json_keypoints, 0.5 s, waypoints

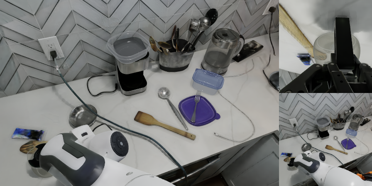R 391 365 82, 23 67 -71, -94 33 0, 29. Camera 99 126 801, 61 -12 -78, -18 -98 1
{"arm": {"points": [363.3, 285.4, 167.3, 414.5, 357.2, 82.4, 368.1, 373.6, 82.5]}}

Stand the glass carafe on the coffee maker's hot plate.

{"arm": {"points": [365.8, 257.1, 219.7, 405.5, 332.5, 134.7, 386.9, 339.8, 134.8]}}
